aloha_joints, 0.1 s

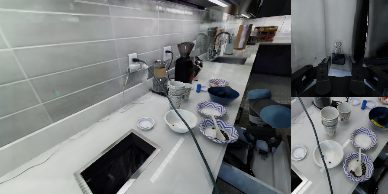R joints -199 -57 114 -139 -107 -158, 500 -109 -112, -23 -23 -94, 60 73 -33, 38. Camera 94 433 426, 88 5 -48, 2 -100 -6
[-3.476, -0.989, 1.993, -2.429, -1.869, -2.757, 0.45]

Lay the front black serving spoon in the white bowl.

[-3.520, -1.067, 1.987, -2.308, -1.685, -2.789, 0.45]
